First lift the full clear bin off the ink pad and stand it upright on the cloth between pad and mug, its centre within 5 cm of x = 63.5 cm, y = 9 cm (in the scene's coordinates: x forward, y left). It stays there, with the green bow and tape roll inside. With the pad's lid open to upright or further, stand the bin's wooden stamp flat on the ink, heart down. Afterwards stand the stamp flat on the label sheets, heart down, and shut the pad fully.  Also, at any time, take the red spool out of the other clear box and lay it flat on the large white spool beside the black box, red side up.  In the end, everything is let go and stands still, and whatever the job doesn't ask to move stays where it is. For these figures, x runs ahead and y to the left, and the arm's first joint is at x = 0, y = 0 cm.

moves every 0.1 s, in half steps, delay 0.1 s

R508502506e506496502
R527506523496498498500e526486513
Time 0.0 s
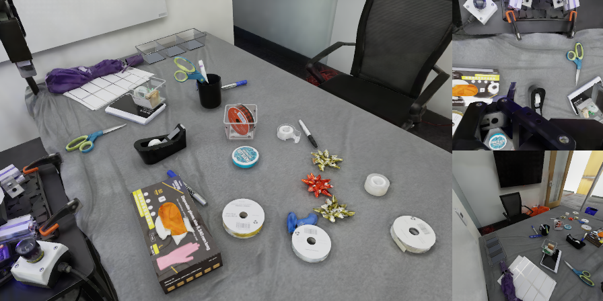C542 R412551365478596518449473582088e310479331

R557514551492494494500e555470527
R592524592488490490500e593454548
R617540635484486488500e630444575
R634560679482482488500e662440602
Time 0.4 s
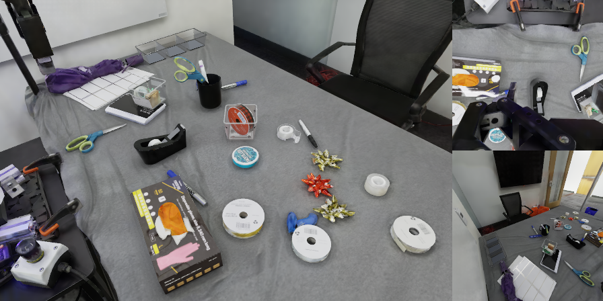C542 R419553371482597515445478580088e316476334

R635586717482478490500e687448628
R600570666486484496500e650464605
R588592688490480496500e653480622
R575612716494478494500e653500636
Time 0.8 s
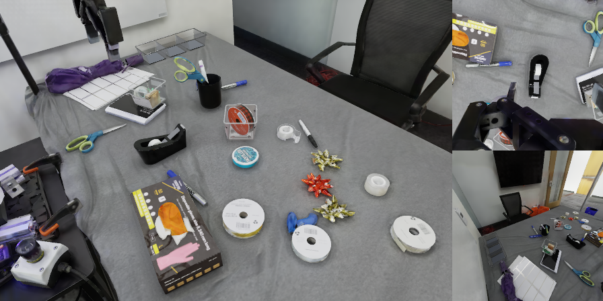C542 R434565398488599505435488575088e336469347

R554640759500474492500e655518656
R533612703500480496500e619520623
R507630710502480500500e617536629
R491638708506480500500e607550628
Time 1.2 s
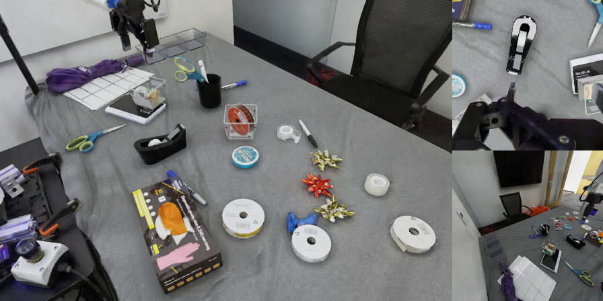C542 R439583431492600502425493565088e354470366

R469648715510480500500e597562632
R447648707510482502500e585568630
R446630673510488504500e568566610
R463590619508494504500e548552579
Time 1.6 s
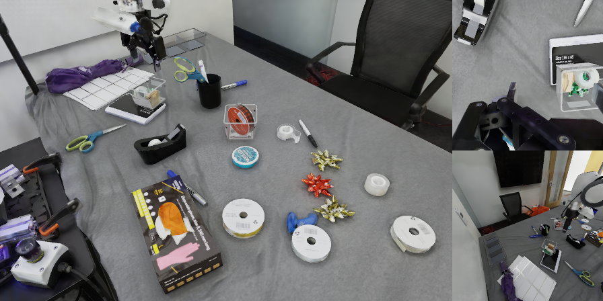C542 R432604459491600504417491556088e367477382

R490544570506498504500e529532545
R507510534
R514492520
R510488512
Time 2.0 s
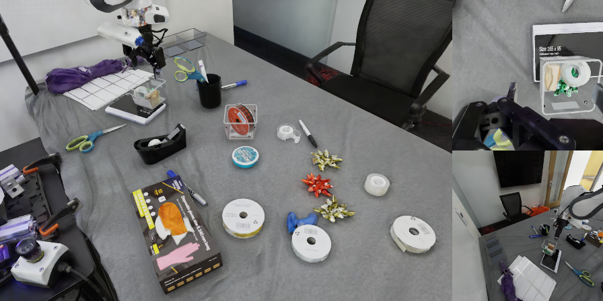C542 R428614470490599505416489553088e372483391

R506490508
R504492506
R504494504
R502496502
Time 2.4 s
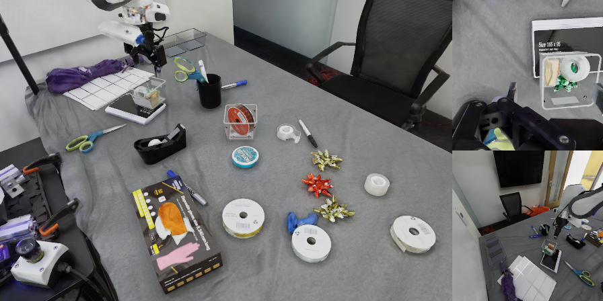C542 R429613471490599507417488554088e372483391

hold
hold
hold
hold
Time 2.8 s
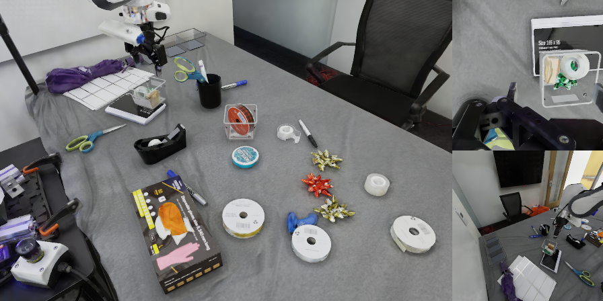C542 R430613471490599507417487554088e372483391

hold
hold
hold
R500518504500498500460
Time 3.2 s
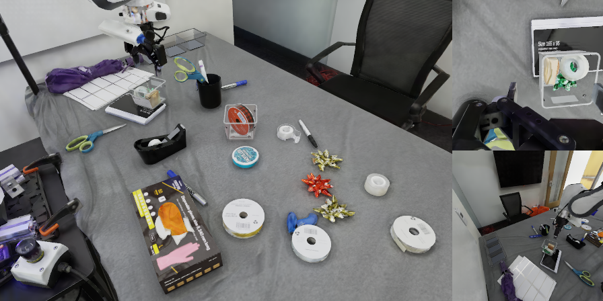C542 R429613471489599507416487553088e372483391

R502536506500496500460
R502556510500494500460
R504568516500494498460
R508558518502496496465
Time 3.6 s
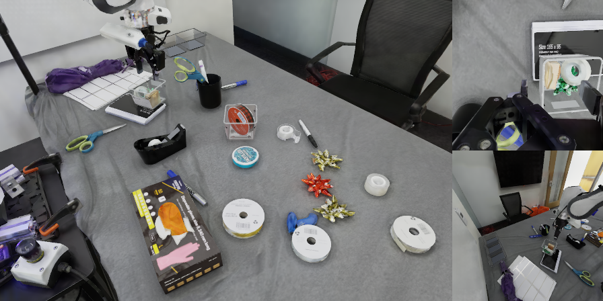C542 R429616470488599505416487552060e373484392

R508554520502496496475
R506548520502496496485
R504542520504496496495
R504536518
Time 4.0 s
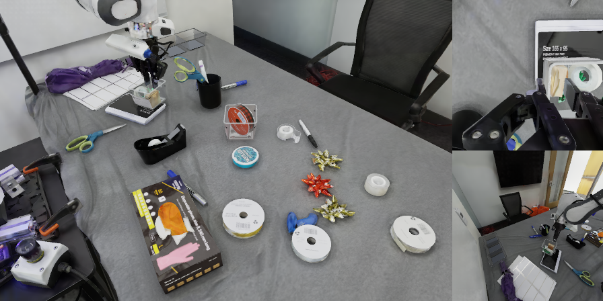C542 R429624471488599505415487550030e376488396

R504532516
R502526514
R502524514
R502524514
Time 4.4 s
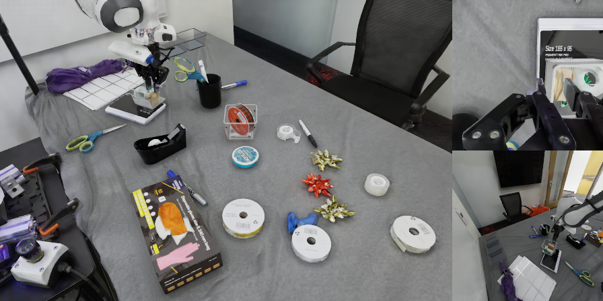C542 R430628472488599505414487550030e378490397

R502524512
R502522512
R502516512
R502512512
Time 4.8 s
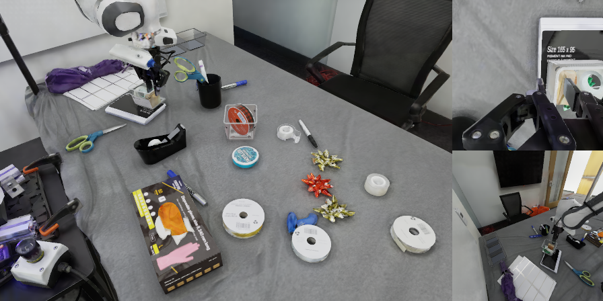C542 R430631472488599505414487549030e379491398

R502506514
R502504512
R500504512
R500504512
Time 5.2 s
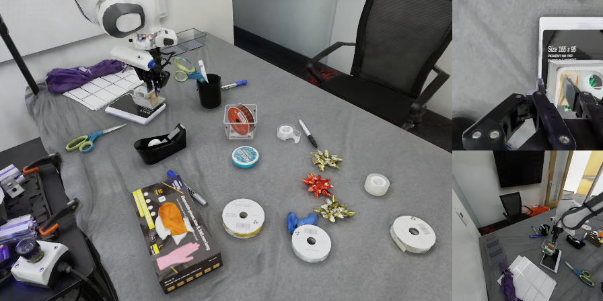C542 R430632472488599505414487549030e379492399

R498504508
R498504504
hold
hold
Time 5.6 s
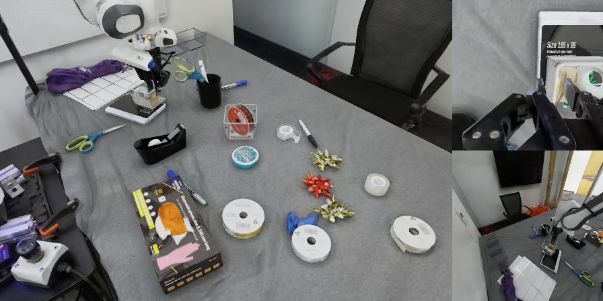C542 R430632474489599506414487549030e379492399

hold
hold
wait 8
R500496500498500500470
R500496500498500500470
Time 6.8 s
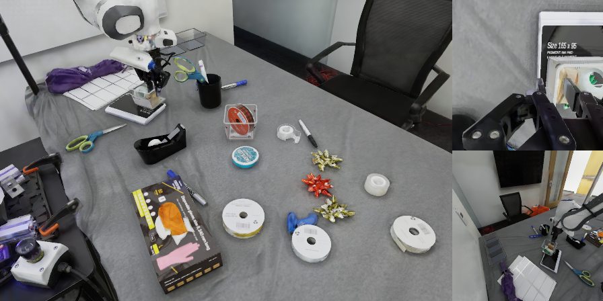C542 R430633473489599506414487549028e379492399

R500496500498500500473
R500496500498500500483
R500498500498500500493
hold
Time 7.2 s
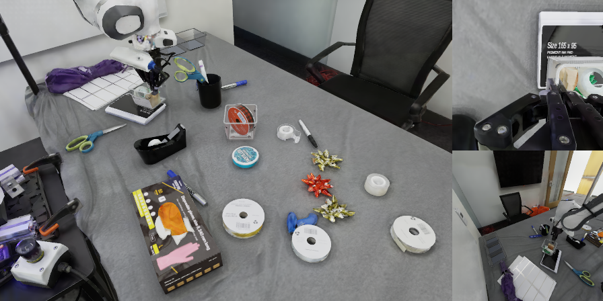C542 R430633473489599507414487549003e379492399

hold
hold
hold
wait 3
R504482496
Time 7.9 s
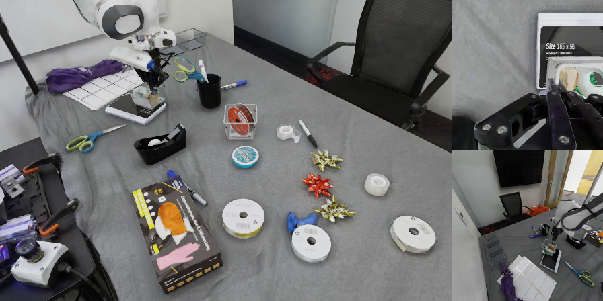C542 R429633473489599506414487549003e379492399

R506464490
R513466464
R519474436
R526488413
